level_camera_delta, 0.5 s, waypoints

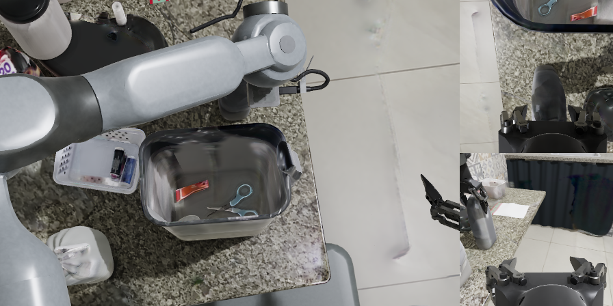R 331 1094 243, -33 54 77, 92 -2 40, 89. L 17 1161 415, -9 97 21, -99 -7 -11, 69. Camera 1337, 0 97 23, 100 0 0

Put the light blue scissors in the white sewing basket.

L508342450501486496502
